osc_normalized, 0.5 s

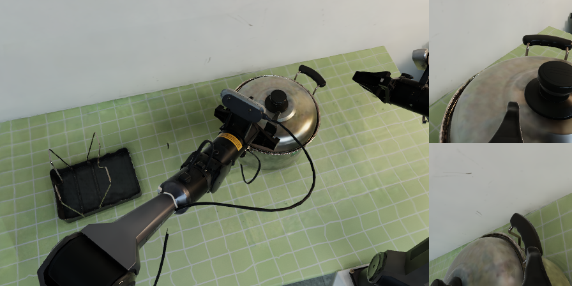R 412 -397 192, 80 49 -34, 8 -65 -75, 41. L 382 -143 205, 62 -72 -32, -75 -66 1, 61. Camera 22 52 831, 44 -11 -89, -24 -97 0

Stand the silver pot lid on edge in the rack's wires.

[0.000, 0.000, 0.000, 0.000, 0.000, 0.000, 0.17, -0.003, 0.000, -0.003, 0.000, 0.006, -0.001, -0.24]
